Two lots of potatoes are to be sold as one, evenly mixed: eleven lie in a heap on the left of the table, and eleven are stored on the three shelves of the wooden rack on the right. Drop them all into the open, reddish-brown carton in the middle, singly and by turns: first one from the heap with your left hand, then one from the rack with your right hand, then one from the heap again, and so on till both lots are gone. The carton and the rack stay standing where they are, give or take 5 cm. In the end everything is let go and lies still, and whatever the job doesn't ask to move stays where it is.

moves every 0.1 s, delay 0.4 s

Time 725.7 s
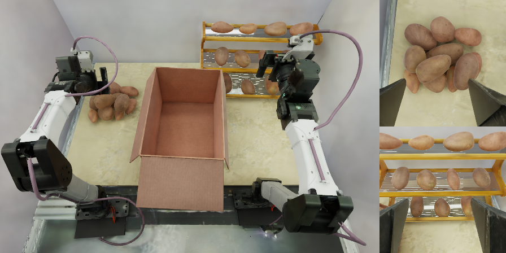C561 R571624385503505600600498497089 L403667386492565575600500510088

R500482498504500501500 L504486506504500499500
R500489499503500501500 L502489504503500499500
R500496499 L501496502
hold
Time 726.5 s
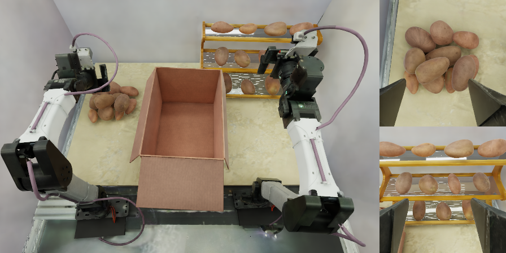C561 R571620385503502600600500497089 L403664387492564577599500511088

R529499526498530503500 L510526481479540507494
R529503541496536505500 L504532481474549508500
R523507559494539504500 L494535489474553507500
R522510567493542504500 L489536494475554506500
R521508570495542503500 L492534499479548504500
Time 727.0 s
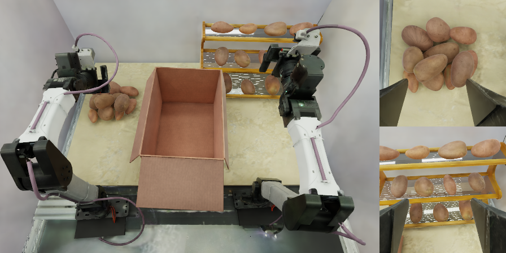C561 R576618387515501599599501485089 L406665385501569573600503495082

R519508568497540502500 L496533500483543502500
R517510555499533500500 L501527495487532500500
R515512543500527500500 L502521493490523498500
R511513524499519499500 L502513488493515497500
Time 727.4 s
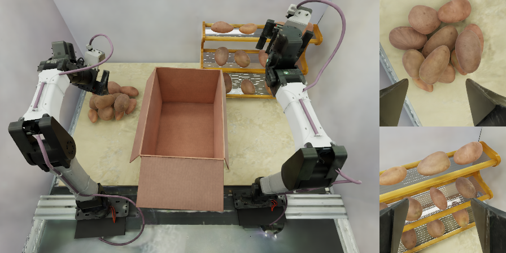C561 R579619412546508589589504454089 L401673390522583551588506453082

R507509514499514499500 L502507488495509496500
R503508503498509499500 L502504488496506496500
R500506499498506500500 L501504490497504495500
R498508497497503500500 L501503492497503495500
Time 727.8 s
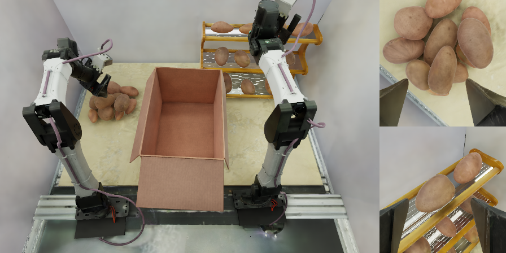C561 R583621430566507575575505434089 L401679393529588537574504433082

R496508498496502499500 L501504492497502495500
R496509499496502499500 L500504493497501496500
R496510499496502499500 L501504495498501497500
R496509500496501499500 L502504497
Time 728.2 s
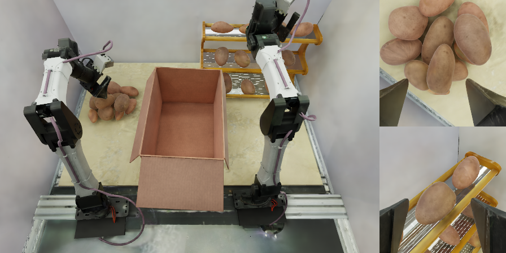C561 R585620432572505570569507428089 L401680392531588534571502429082

R495508501497500499500 L502503498
R496505501 L501503499
R498502500 L500503499
L500503499
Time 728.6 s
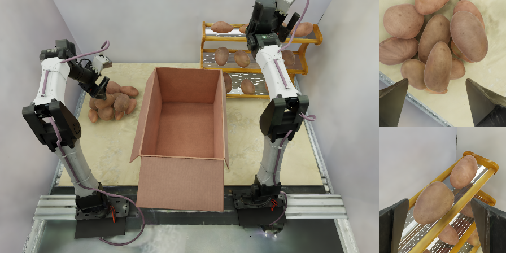C561 R585621432573506568568506427089 L401680390535588533570499429082

L500502499
hold
hold
hold
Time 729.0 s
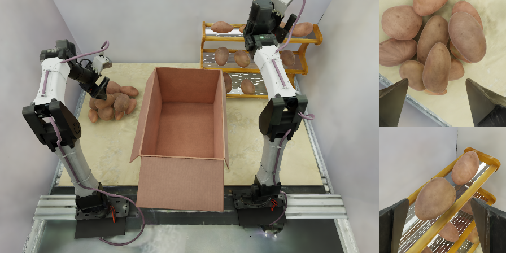C561 R584623432573507568568504427089 L401680390535588533570498428082

hold
hold
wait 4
R501498500
R501497500
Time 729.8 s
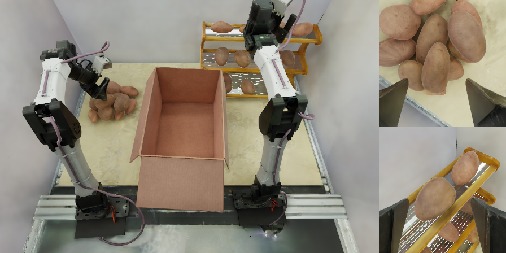C561 R584623432573507568568504427089 L401681390536588532570498428082

R500497500
R501497500 L501500511508507499500
R500498500 L504500521516514497500
R501498500 L503517517516516495500
R500498500 L501529509515515494500
L501532503510510495500
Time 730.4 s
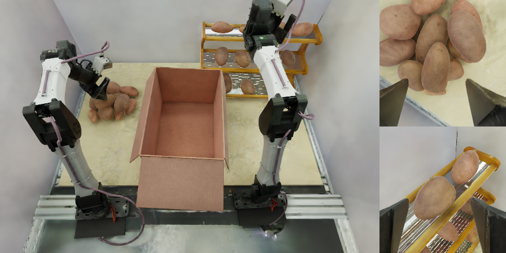C561 R584623432573507568568504427089 L401681390536588532570498428081

L502524504509507497500
L504505511511505498500
L503504507507503499500
L501500505505502500500
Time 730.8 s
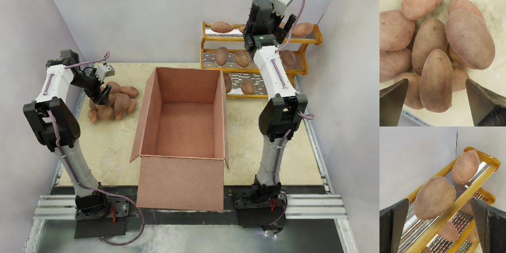C561 R584623432573507568568504427089 L402696388544585529561495421081

L500497504504502501500
L500495502503501501500
L500495502
L499495502
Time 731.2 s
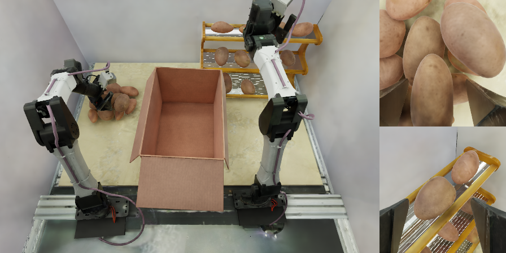C561 R584623432573507568568504427089 L403699390547582533558499419081

L499494501
L499494501502501501460
L499494501502501501460
L498494502502500501460
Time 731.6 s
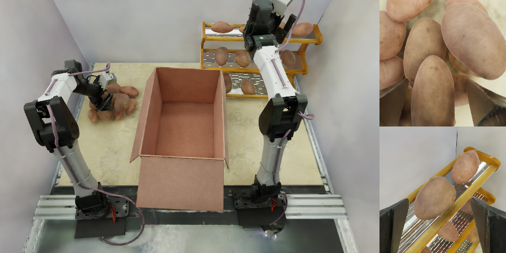C561 R584623432573507568568504427089 L403700390547582533558499419081

L495498502501500502460
L497498502501500502460
L497498502501500502460
L497498502
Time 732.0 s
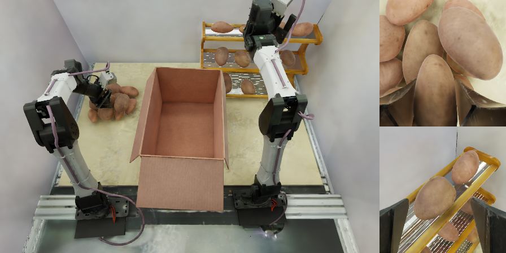C561 R584623432573507568568504427089 L404699390548581533557499418050

L497498502
L498499500500500501490
L499499497499500500490
L499488496
L500477496499499499490
L503455496500496500490
L508434497501494499490
L522414497504491498490
L534402495505489497490
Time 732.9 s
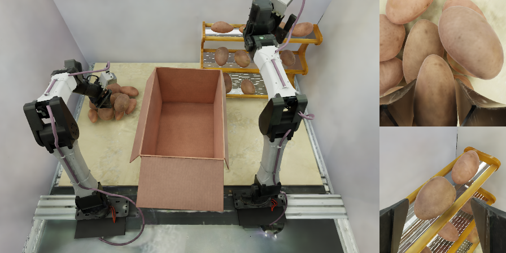C561 R584623432573507568568504427089 L403699390548582532557499418050

L551403489505488495490
L562409486503488494490
L565419482503486493490
L563425482502484493490
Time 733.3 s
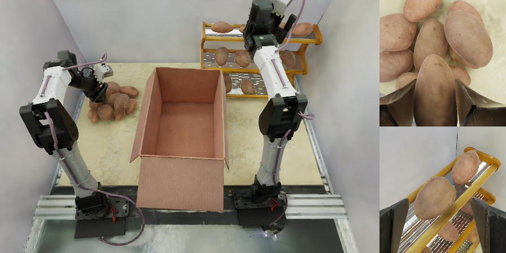C561 R584623432573507568568504427089 L403681390542582538563504422050

L561428482504482494490
L560426484507481494490
L564435491509479494490
L567444496511478495490
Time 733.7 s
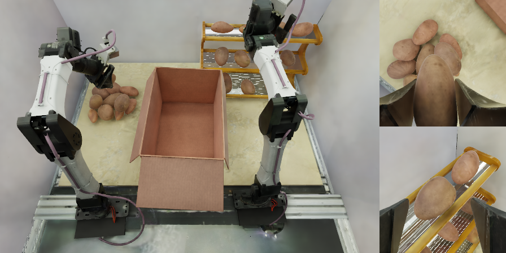C561 R584623432573507568568504427089 L419659389540579546568509427050

L576457497511480495490
L584470497511482495490
L580492497507486496490
L572509497503488497490
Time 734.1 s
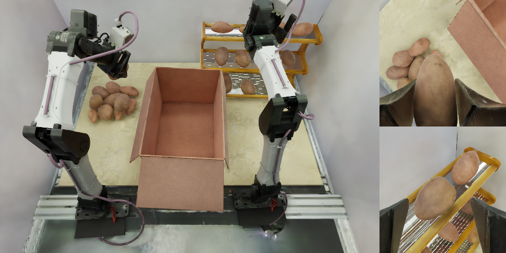C561 R584623432573507568568504427089 L441637385533574559578515439050

L549513501502490498490
L532507505503491497490
L518501509504492496490
L513500511504494496490
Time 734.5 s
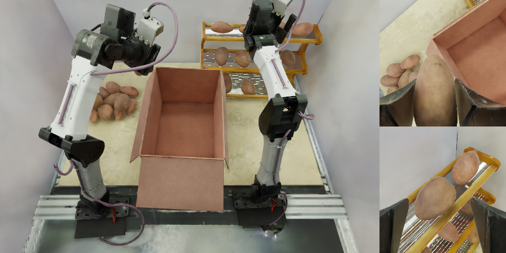C561 R584623432573507568568504427089 L467631380529569566581519445050

L512500511503496496490
L514501510503497496490
L514501509503498495490
L515501509502499495490
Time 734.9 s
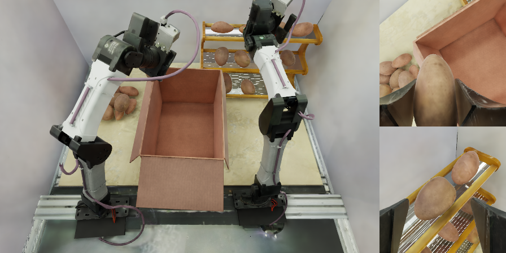C561 R584623432573507568568504427089 L472632378524569568583521449050

L514501508502499496490
L510498506502500497490
L506496504502500497490
L502493502502500498490
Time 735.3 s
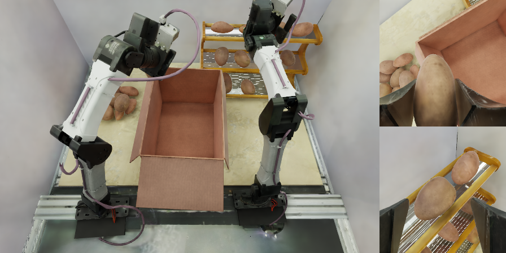C561 R584623432573507568568504427089 L472633379523569569585520451050

L499492500
L498493499
L498498499
L498501499
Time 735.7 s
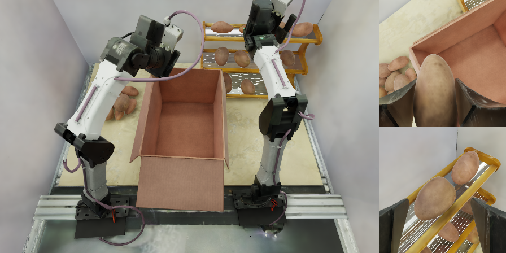C561 R584623432573507568568504427089 L475634381524568569585519452050

L498503499
L498503499
L498503499
L498503499
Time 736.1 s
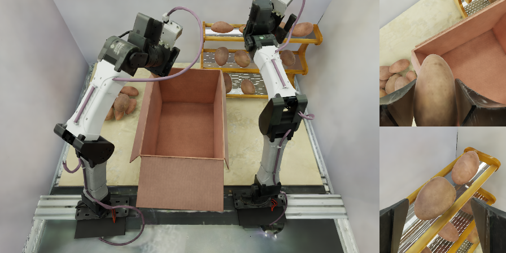C561 R584623432573507568568504427089 L475632381525566571586519452050

L498502499
L499502499
L499502499
hold
L500502500
R499508504500501504500 L503502507503492498490
R498515507501502507500 L507502514507485495490
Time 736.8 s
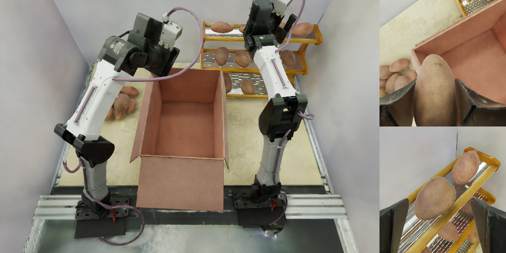C561 R584623432573507568568504427089 L475632381525566570586519452050

R500527518501502509500 L520521514508479494490
R502547530499502509500 L535536509508476493490
R509560532494502506500 L545551501508476492490
R513563529490501504500 L547552498511475489490
R521549522491502502500 L536560502513474487490
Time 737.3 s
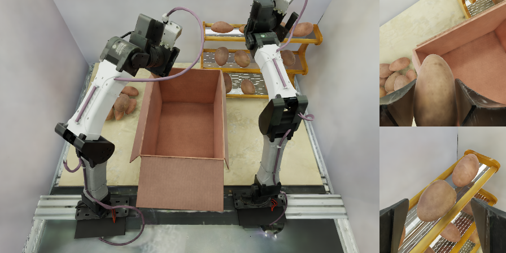C561 R584619432573506568568511427089 L476636384519566573589519460050

R524530519496502502500 L523567504513473486490
R522523516497502501500 L508575504511474488490
R519526516496502501500 L500577502510475489490
R512528513495501501500 L496571501509479492490
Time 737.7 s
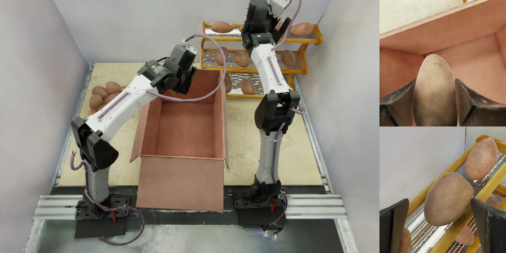C561 R584631440573511568567512427089 L489657381508567574594519472050

R506528510494500501500 L495569498507482495490
R501528507494499501500 L495550497506487497522
R500524506495499501500 L496533497506490498522
R501523505495500501495 L497513499506493499521
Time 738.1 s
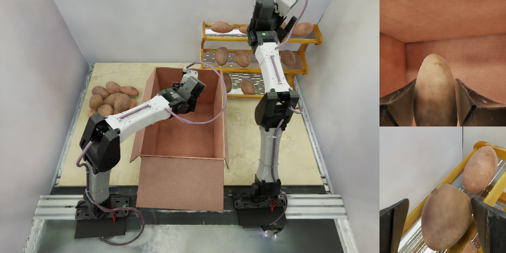C561 R591630444575510566564514425089 L490687378495565576599514495050

R501523505495500501495 L496507498504495501500
R501523505495500501500 L492503494502497505500
R499520505496499501500 L490499491501499508500
R499513504498499500460 L491479491503500509500
